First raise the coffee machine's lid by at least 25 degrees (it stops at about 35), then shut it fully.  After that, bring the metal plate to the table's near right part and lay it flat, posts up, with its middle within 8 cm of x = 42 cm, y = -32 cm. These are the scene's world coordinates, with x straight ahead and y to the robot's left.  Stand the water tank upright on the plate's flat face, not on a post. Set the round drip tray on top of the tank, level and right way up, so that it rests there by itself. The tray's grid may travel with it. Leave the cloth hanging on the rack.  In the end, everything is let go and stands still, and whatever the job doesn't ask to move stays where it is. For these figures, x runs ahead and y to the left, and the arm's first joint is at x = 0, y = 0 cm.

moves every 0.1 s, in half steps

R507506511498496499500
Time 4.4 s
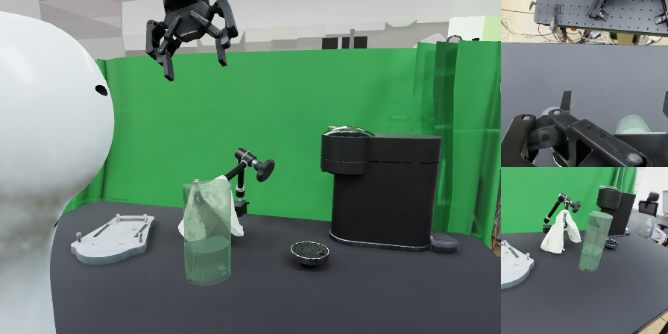C511 R477495380516591461405525518083e442423291

R516510522496490499500
R532522544490480497500
R547528563487472496500
R550528573485470495500
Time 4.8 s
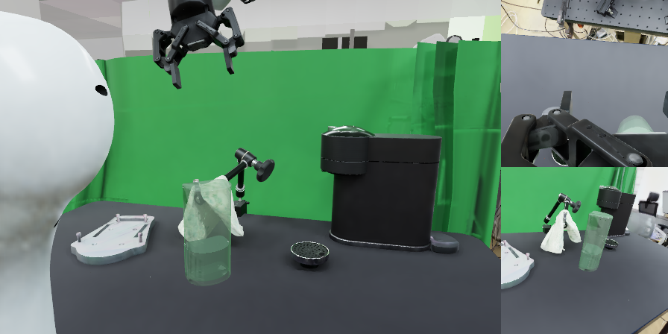C511 R481498384520589460404526509083e444423296

R553528584482468496500
R556526589482466496500
R555524591482464496500
R556524593482464496500
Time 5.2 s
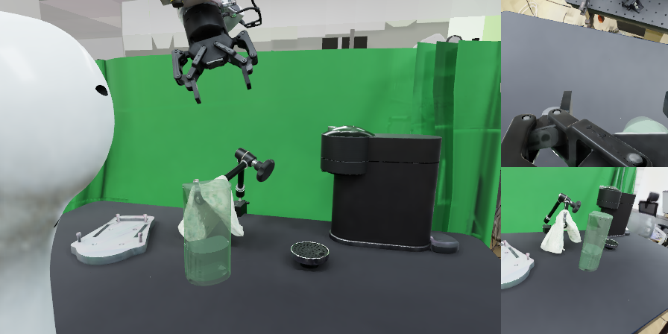C511 R489504394529585457404528492083e448423308

R556526593480464496500
R554524593482464496500
R556526595482464496500
R558526596482464496500
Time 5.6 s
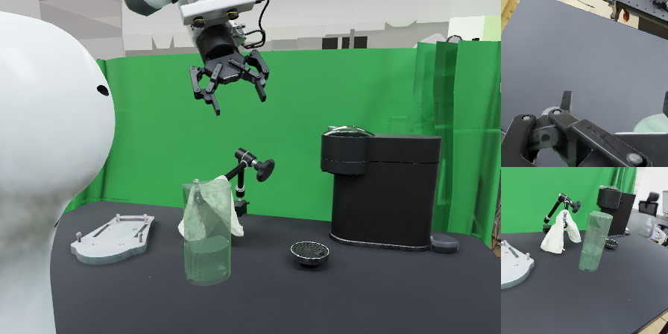C511 R496509405538581455408528473083e452426321

R556524593482466496500
R556526595482466496500
R556526595482464496500
R556526595482464496500
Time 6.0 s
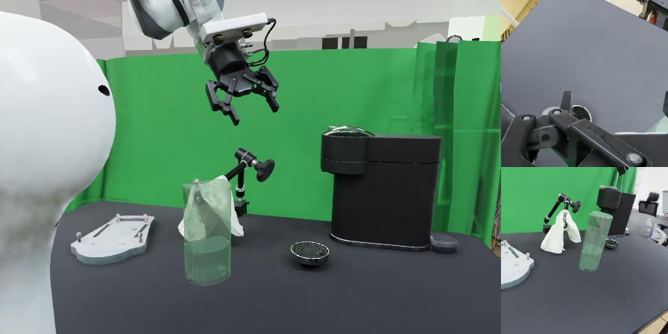C511 R504514415547576456415527455083e455431332

R556526595482464496500
R557526598482464496500
R556526595485466495500
R556526595483466495500
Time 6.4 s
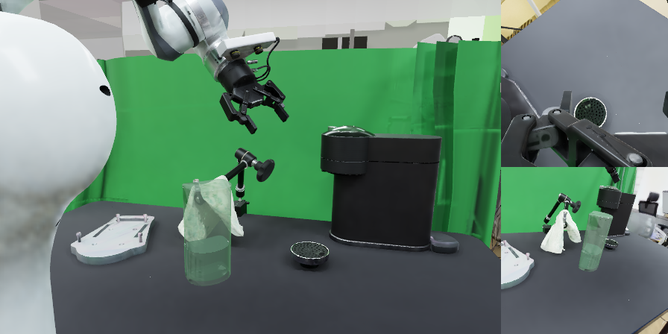C511 R512519426556572459425524439083e458437342

R558528596482466496500
R556526595482466496500
R557528598482466496500
R559528598483466495500
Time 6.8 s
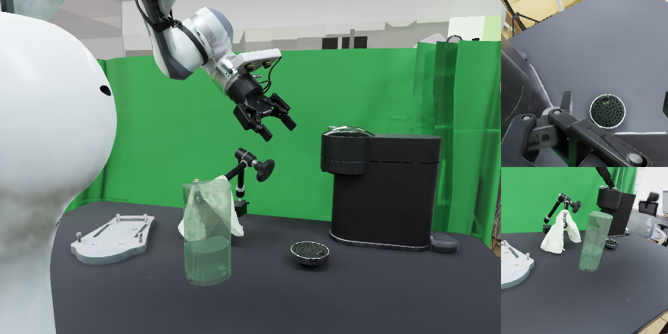C511 R519524436563568462435520427083e460442349

R558526596485466495500
R558526596483466495500
R560526597483466495500
R558524594483466495500
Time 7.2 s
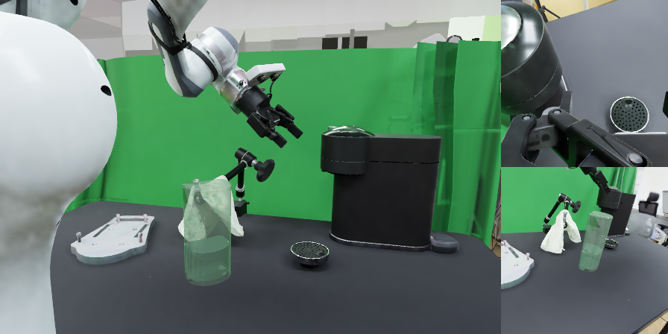C511 R527530448571563469450513414083e463451357

R560526597483466495500
R560526597483466495500
R556524593485468495500
R543514575489476494500
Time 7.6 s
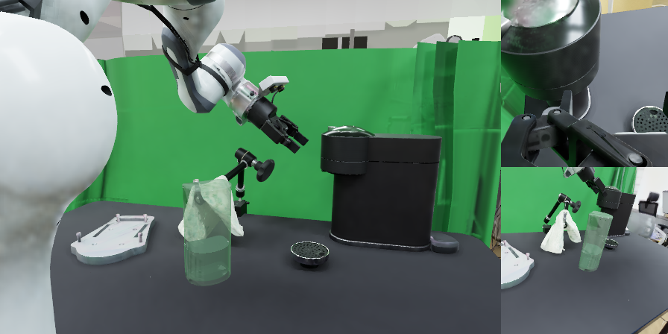C511 R535535459576560476465507407083e465459363

R538510566491478495500
R534506559491480495500
R531502556491482495500
R528502551493484496500
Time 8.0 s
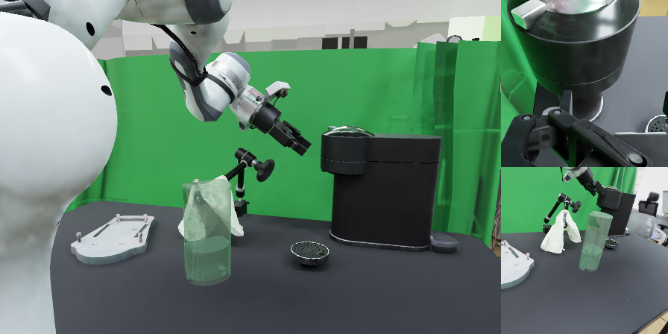C511 R539538465579559480473503404083e466464366

R525502546495486496500
R522500543495488496500
R521498538495490494500
R520498536497490495500
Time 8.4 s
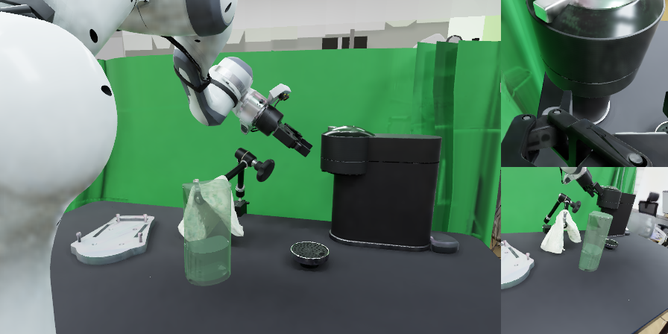C511 R541539468580558482478501402083e467467367

R520498536497490495500
R518498535497490497500
R516496530497492497500
R511494525499494496500
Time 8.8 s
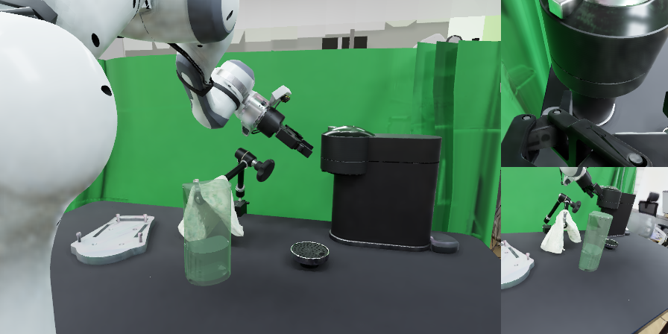C511 R542540470580557484481499402083e467469368

R510492520499496496500
R509490519
R509490518
R509490518
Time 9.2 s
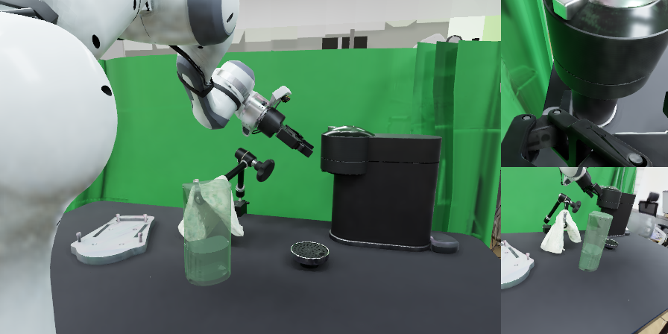C511 R543540471581557484481499402083e467470369

R506492514
R505496512
R502498507
hold
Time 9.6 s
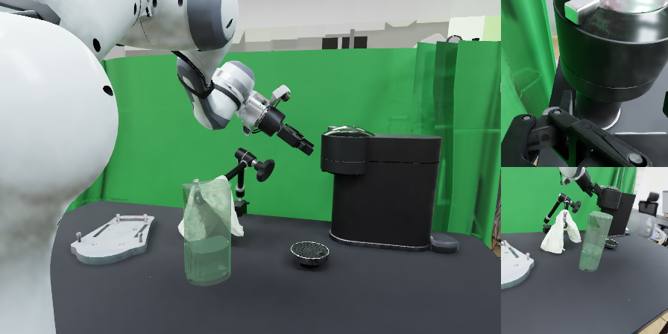C511 R543539473582556485482500402083e467472369

hold
hold
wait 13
R513516485
R527532475499498502500
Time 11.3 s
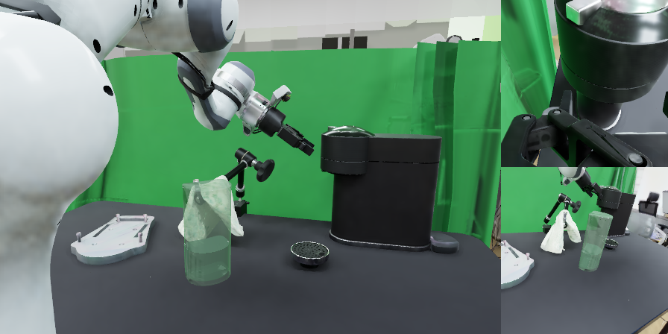C511 R544540473582556485482499402083e467472369

R536536474
R540532479
R536518484
R529508488
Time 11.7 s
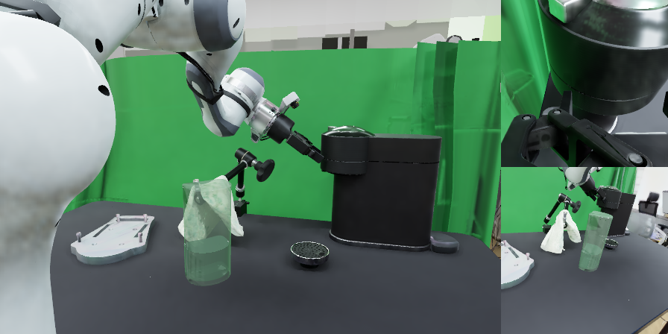C511 R550544469581556484482498402083e470472369

R522504490
R518502489
R519500485
R525500481
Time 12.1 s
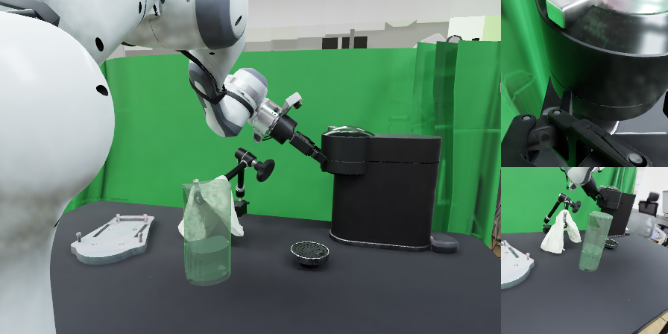C511 R551544469581556485483498401083e471471368

R528498479
R530494478
R530484478
R528472477
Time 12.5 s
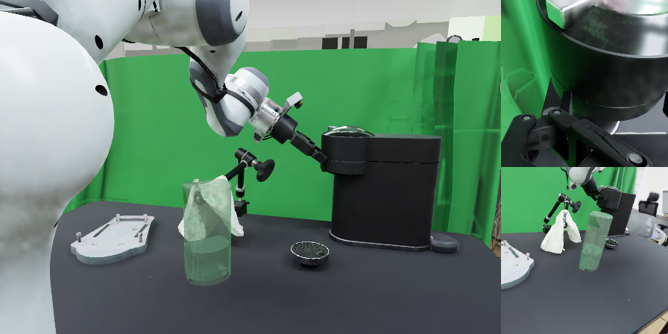C511 R551544469581557486484498401083e471470368

R531464476
R531454476
R531450476
R531446476
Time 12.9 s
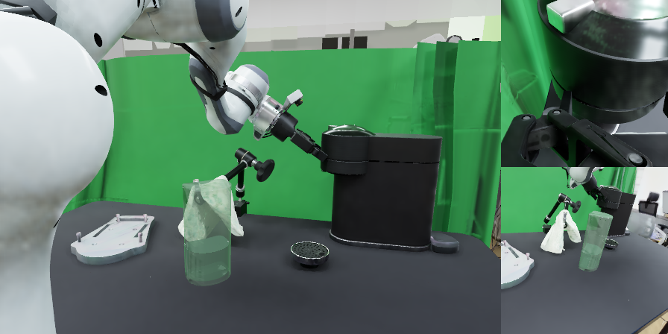C511 R551542469581557487485499401084e471469367

R531446476
R531444476
R531444474
R531444474
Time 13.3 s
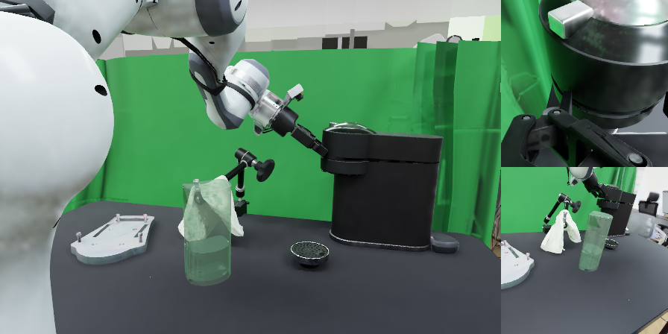C511 R551539469581557487485500401084e471467366

R531442474
R531442474
R531442474
R529444474
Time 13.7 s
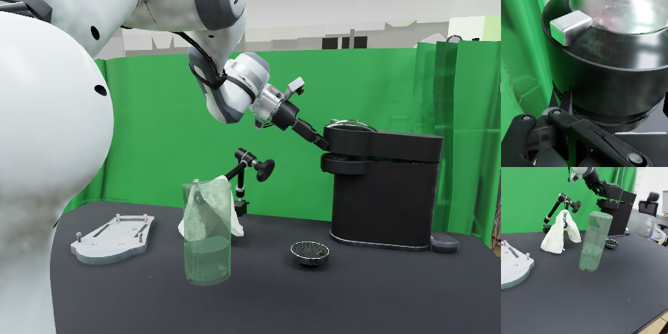C511 R552534469581557488485500401084e470466365

R529454476
R529462476
R527470475
R526474477
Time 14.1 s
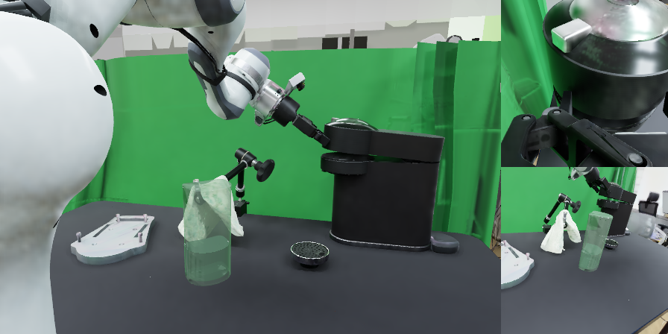C511 R552532469581557488485500401083e470465365

R526476477
R526476477
R526476477
R526476477
R506494489
R487512502499502497500
R487512502
R480536502
R475560505
R482576503
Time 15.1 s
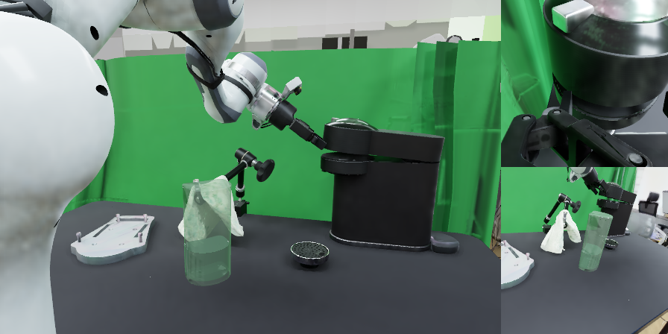C511 R550536469581557487486498401083e470466366

R491582501
R509558497
R525532493505502497500
R531504495507500498500
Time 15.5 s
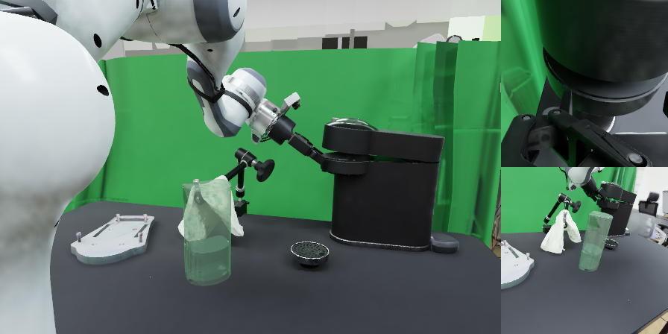C511 R550544468581556485485496401083e470469368

R531488495507500498500
R529468495508500496500
R532450491506502494500
R532440493506502489500
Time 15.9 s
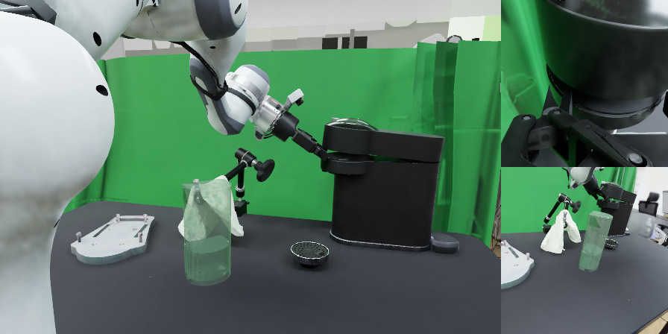C511 R553541468582555486485498401083e471469367

R525438495505502485500
R522428497503500484500
R529402495502502480500
R538378491503502476500
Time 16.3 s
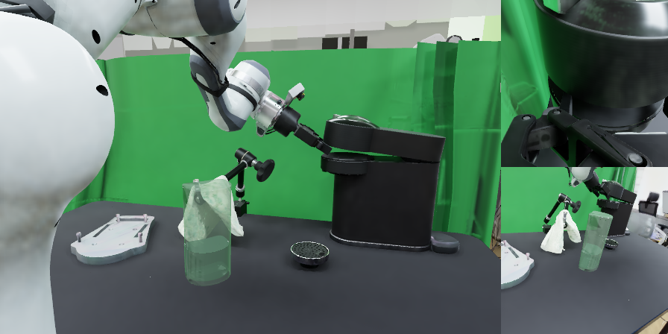C511 R554536468584553486484499401083e470467366

R547362490503502476500
R554360488503502476500
R559364485502502475500
R564370483500502481500
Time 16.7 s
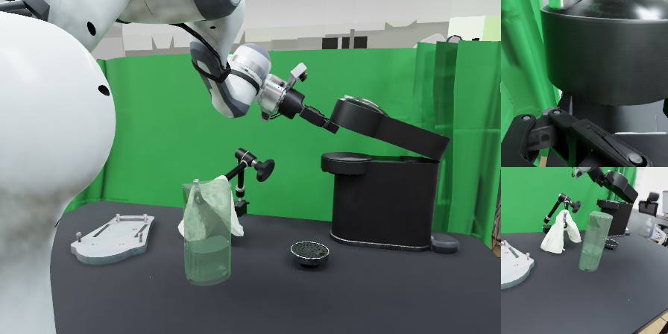C511 R559521468588546487484502401083e469463364

R567376481500502485500
R555404484499504489500
R542430486499502491500
R531454489498502493500
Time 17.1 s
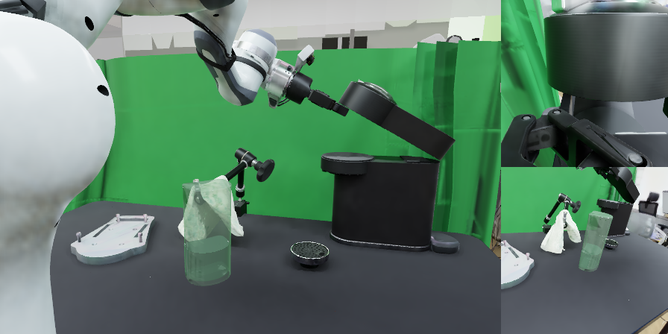C511 R563512467589543487484504401083e470461363

R524466491498502493500
R524468491498502493500
R524468491498502493500
R521470492
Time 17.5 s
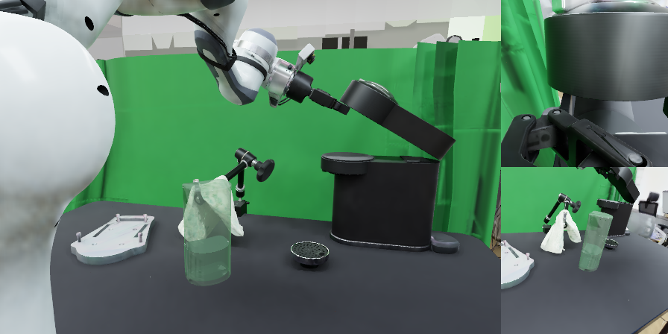C511 R564511466590543487484504401083e470461363

R519474491
R519474493
R519476493
R503478499
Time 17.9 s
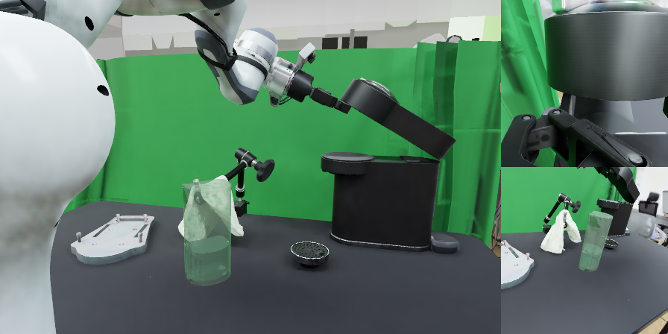C511 R564510466590542487484504401083e470461363

R486486506
R472476504503496499500
R460464500508488501500
R478434489515476507500
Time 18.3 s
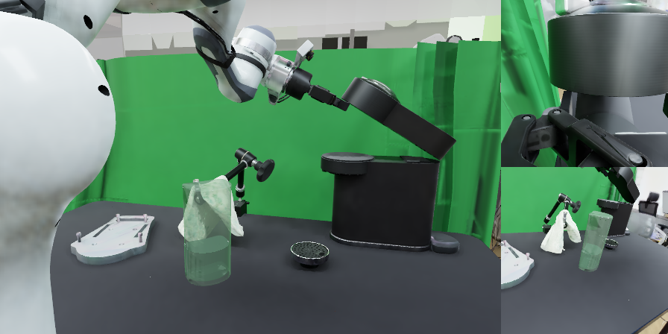C511 R563508467590542489486504401083e470459361

R502408475521466513500
R532390460524460518500
R554388448522458522500
R552444454518462523500
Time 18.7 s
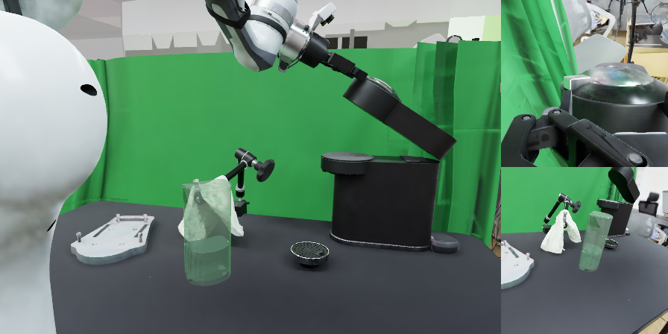C511 R572487464589545509503514401083e471446349

R538502472514466523500
R494568500507474519500
R455610522499482516500
R440604529496488513500
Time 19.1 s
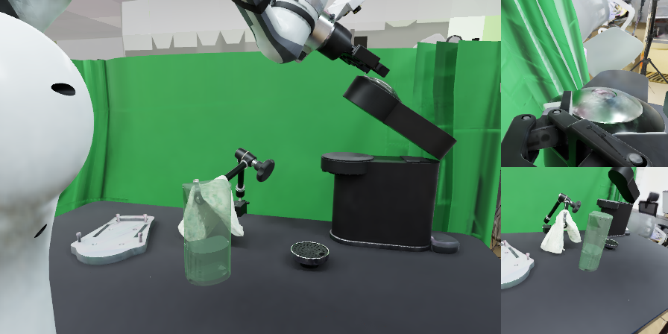C511 R578489460585549519512516402083e474441342

R427598531495490509500
R423592530494492506500
R423596526496492507500
R419608525494494506500
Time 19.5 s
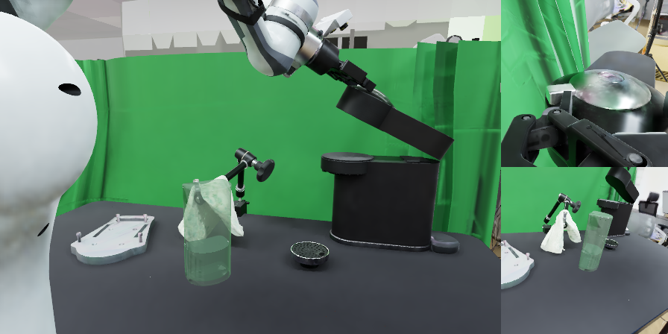C511 R572498463584550520517510402083e473442344

R418616520492496506500
R429604517492498506500
R434606515492500506500
R439602512492502504500
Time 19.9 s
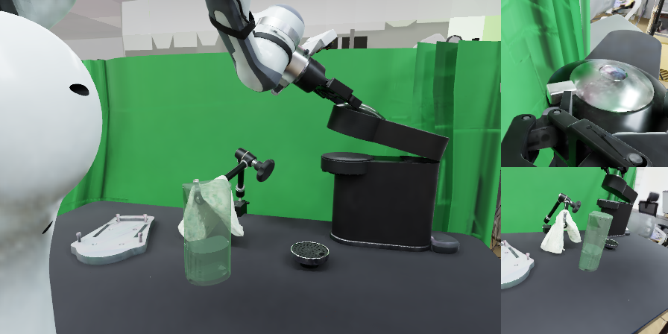C511 R565509465584551518519503402083e472444346

R444598510494502505500
R451584508496502505500
R458576508498502506500
R463570505
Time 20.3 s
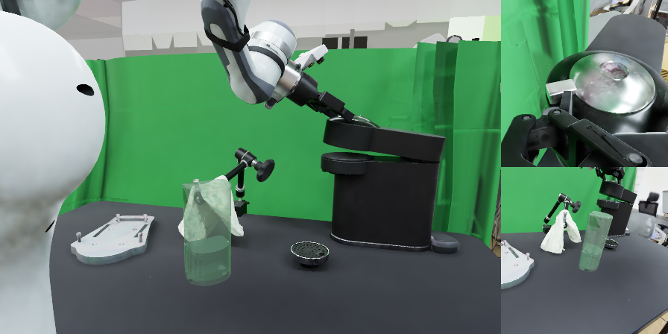C511 R561516465584552516520498402083e471446349

R465566506501502504500
R467564504501502504500
R467560504
R468556502501504504500
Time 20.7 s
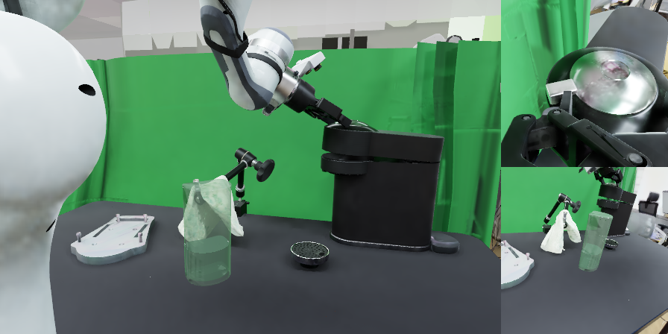C511 R560520466584551515520497402083e471447350

R470556503501504504500
R470556503501504504500
R470556503501504504500
R472550504503504505500
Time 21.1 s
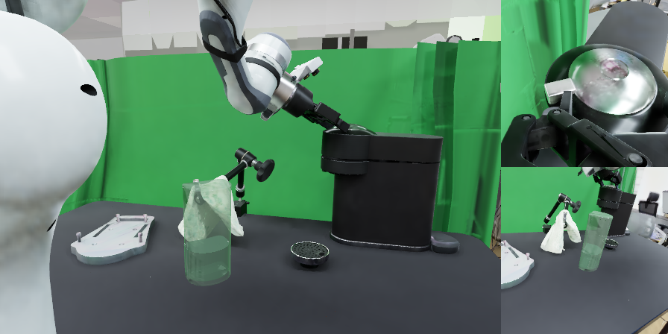C511 R559523466585552514520494402083e471448351

R473544504503504505500
R475538505505502506500
R475534505505502506500
R475534505505502506500
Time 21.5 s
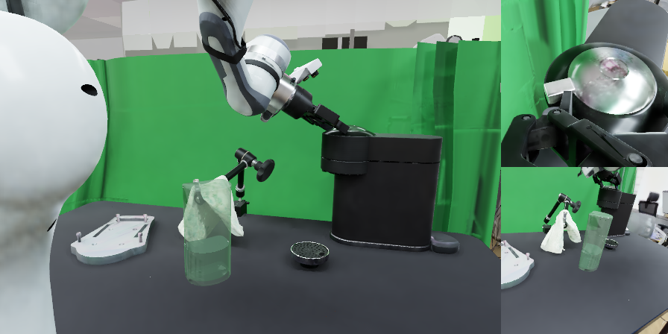C511 R559524466584552514519494402083e471448352

R475534505505502506500
R478532503505502506500
R480528502
R483528501
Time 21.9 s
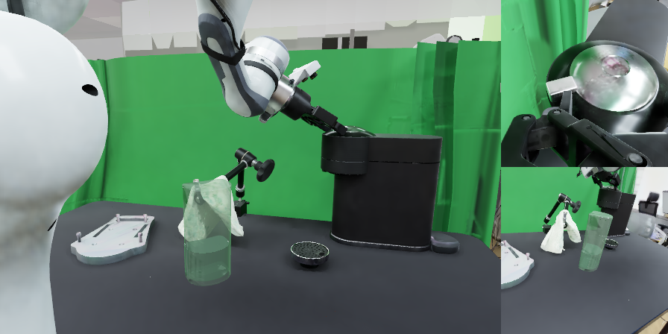C511 R558525466584552514519496402083e471448352

R483528501
R483528501
R485526500
R485526500
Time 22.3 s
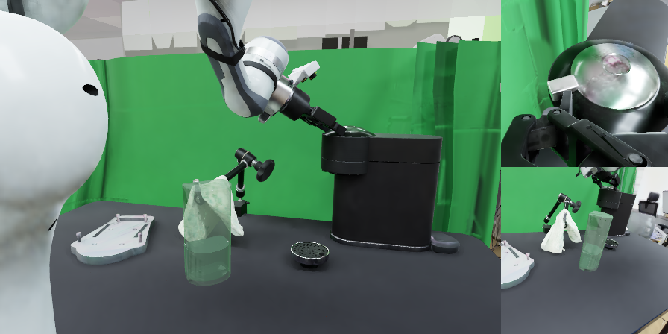C511 R558525466584552514518497402083e471448352

R488526498
R488526498
R490516499
R492508499501500504500
R497480497505500506500
R501452496510498507500
R478418483512498516500
R458386468511496525500
R434398450504492528500
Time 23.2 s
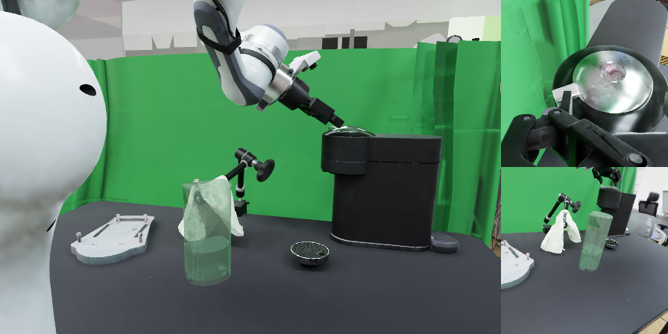C511 R555518466581557515517503401083e470445348

R417424436497488529500
R410458427492486527500
R431482440493488521500
R433496441491486520500
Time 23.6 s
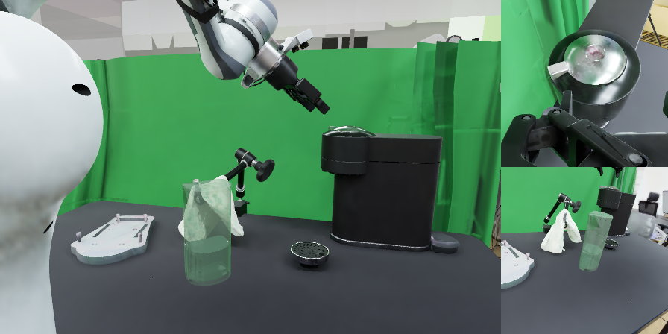C511 R543512459573566516520502402083e466436339

R433502441493486523500
R424506436492486525500
R442496446494488519500
R438494445494488519500
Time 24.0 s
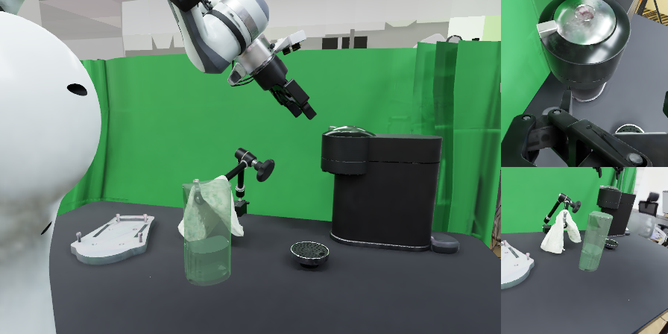C511 R533515452565574516523500403083e463432333

R434498443493486521500
R425504438493486523500
R441498448496488518500
R439498447496488518500
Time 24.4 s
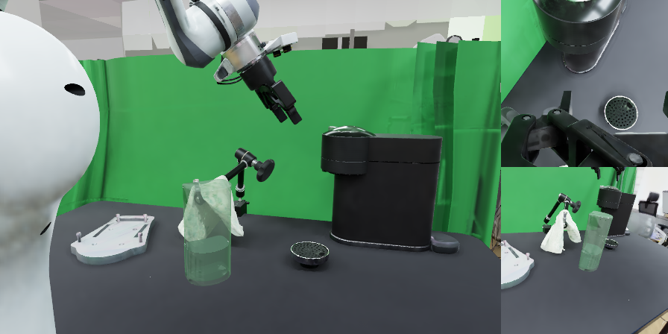C511 R523518446557581514527498404083e459429327

R435500446496486520500
R428506442495486523500
R446498451496488518500
R444500451496488518500
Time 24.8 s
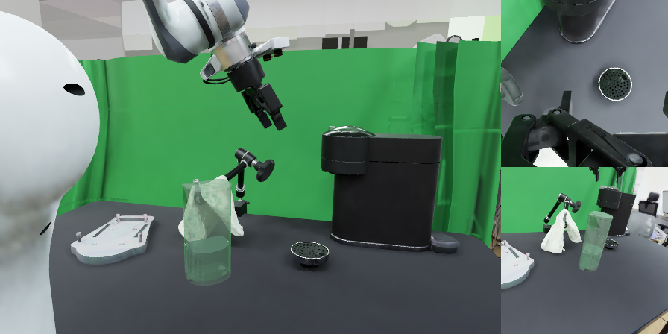C511 R513522439548587513531497405083e456427322

R439502449496488518500
R430508444495486522500
R445502455499488516500
R444502453499488516500
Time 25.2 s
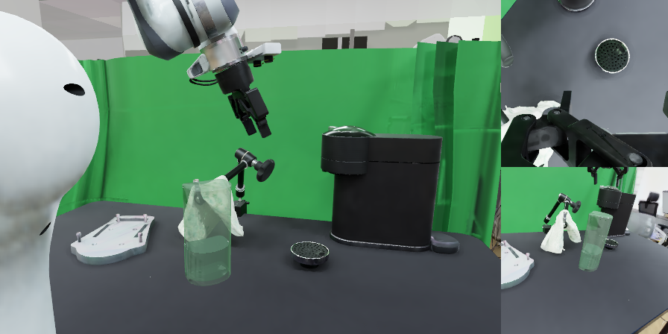C511 R504526433539591510534496406083e453425318

R440504452498488518500
R428510448497486522500
R444502459499488516500
R441502456499488516500
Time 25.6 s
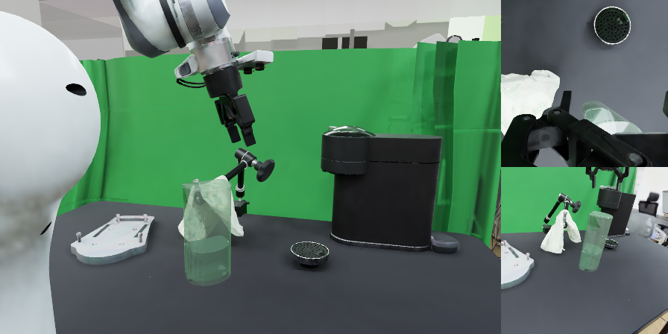C511 R495530427530595508538496408083e451424314

R437506455498488518500
R426512449495488522500
R442504457497490516500
R443506455496490518500
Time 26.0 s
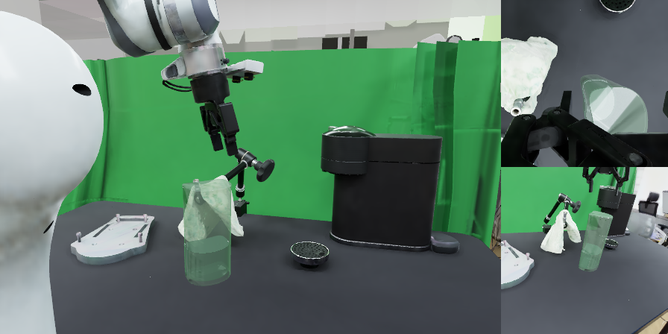C511 R485534421520598506542497409083e449424310

R438508451496488520500
R433510447495488522500
R445504455496490518500
R454504460498490514500
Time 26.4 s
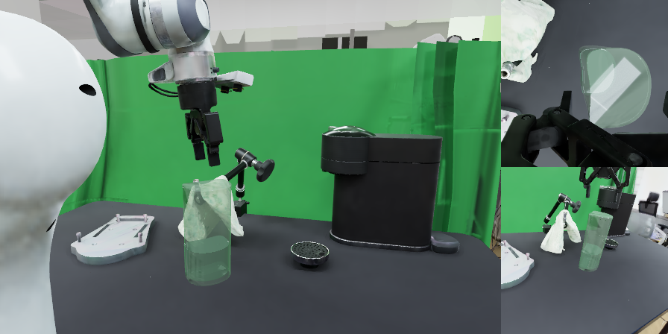C511 R475538415511599503545497411083e447423308

R462502467498490514500
R465502470498492512500
R471500474500492513500
R478498478501494511500
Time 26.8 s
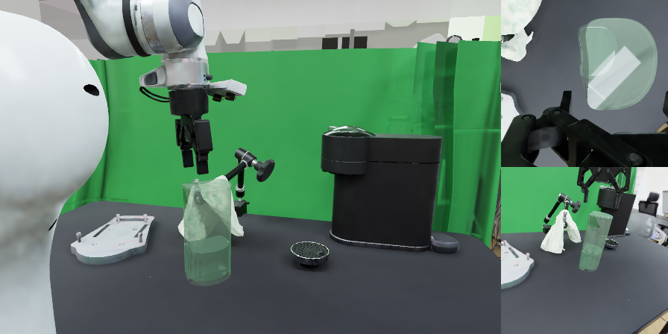C511 R470542411505600500547497412083e446423307

R483494482501494509500
R486490485502494507500
R486490485502494507500
R486488485502494507500
